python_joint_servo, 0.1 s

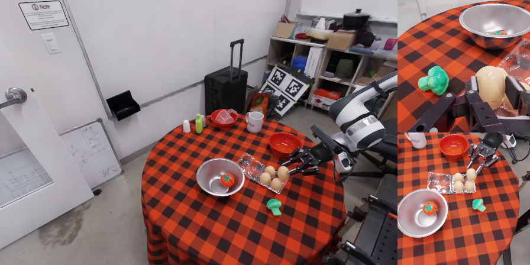R joints -84 57 41 -131 49 145 27, 458 -98 111, 50 75 -44, 82 -57 -4, 39. Camera 285 512 733, 59 -52 -61, -69 -73 -4
arm.servo_j([-1.467, 0.988, 0.721, -2.284, 0.861, 2.533, 0.463])
arm.gripper.move(0.039)

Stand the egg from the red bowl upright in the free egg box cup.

arm.servo_j([-1.489, 1.004, 0.733, -2.246, 0.883, 2.513, 0.432])
arm.gripper.move(0.000)
